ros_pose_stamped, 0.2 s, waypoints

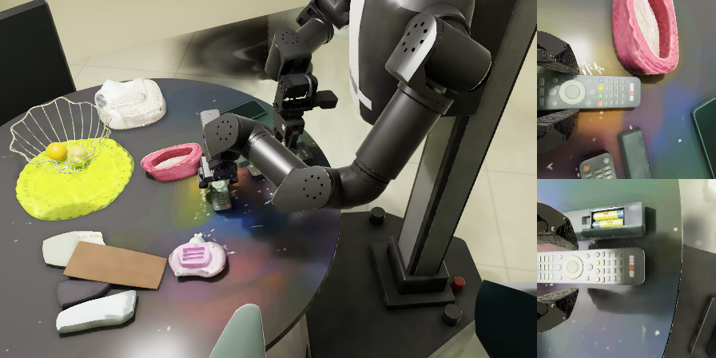R 238 -116 27, 16 5 -99, -34 94 0, 53. L 414 -45 22, 5 -44 -89, -99 -13 0, 47. Camera 355 940 1060, -6 -69 -72, -100 8 0
right_pose: {position: {x: 0.2378, y: -0.1159, z: 0.0274}, orientation: {x: -0.170, y: 0.982, z: 0.014, w: 0.082}}
right_gripper: {position: 0.0528}
left_pose: {position: {x: 0.4136, y: -0.0452, z: 0.0216}, orientation: {x: 0.731, y: -0.642, z: 0.172, w: 0.153}}
left_gripper: {position: 0.0474}

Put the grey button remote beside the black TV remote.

right_pose: {position: {x: 0.2398, y: -0.1188, z: 0.0480}, orientation: {x: -0.171, y: 0.981, z: 0.016, w: 0.085}}
right_gripper: {position: 0.0523}
left_pose: {position: {x: 0.4126, y: -0.0452, z: 0.0228}, orientation: {x: 0.732, y: -0.641, z: 0.171, w: 0.155}}
left_gripper: {position: 0.0039}
